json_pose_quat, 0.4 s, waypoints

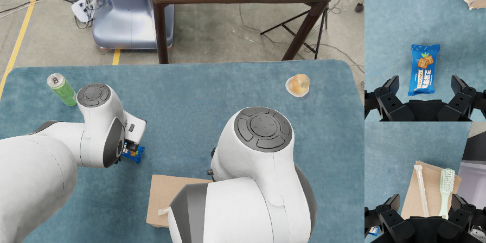R 327 -70 259, -6 0 -100, -97 -22 6, 85. L 489 212 79, -1 0 -100, -96 27 1, 85. Camera 230 30 864, 40 -1 -91, 0 -100 1
{"right": {"position": [0.327, -0.070, 0.259], "rotation": [0.018, 0.780, -0.625, -0.021], "gripper": 0.085}, "left": {"position": [0.489, 0.212, 0.079], "rotation": [0.003, 0.604, -0.797, -0.005], "gripper": 0.085}}

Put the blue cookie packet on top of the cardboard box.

{"right": {"position": [0.331, -0.127, 0.298], "rotation": [0.019, 0.730, -0.683, -0.025]}, "left": {"position": [0.493, 0.213, 0.059], "rotation": [0.001, 0.574, -0.819, -0.004]}}
